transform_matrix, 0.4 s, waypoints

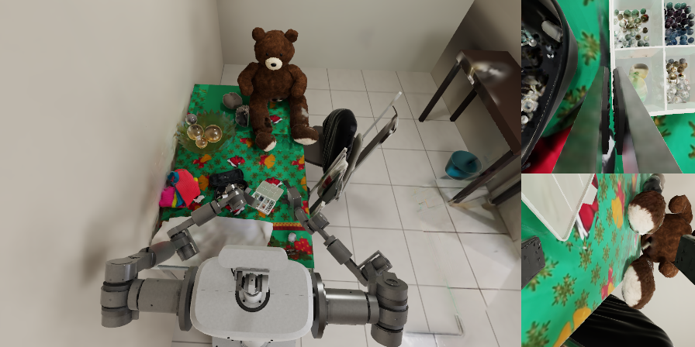R 658 -136 73, 88 32 -34, 32 12 94, 94. L 602 68 33, 35 -20 -92, -50 -86 0, 2. Camera -150 -16 1395, 57 2 -82, 5 -100 2
right matrix: -0.341 0.321 0.884 0.658 0.940 0.121 0.318 -0.136 -0.005 0.939 -0.343 0.073; gripper: 0.094
left matrix: 0.791 -0.503 0.349 0.602 -0.460 -0.865 -0.202 0.068 0.403 0.000 -0.915 0.033; gripper: 0.002

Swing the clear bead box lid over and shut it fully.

right matrix: -0.341 0.317 0.885 0.667 0.940 0.120 0.319 -0.130 -0.005 0.941 -0.338 0.065
left gripper: 0.000
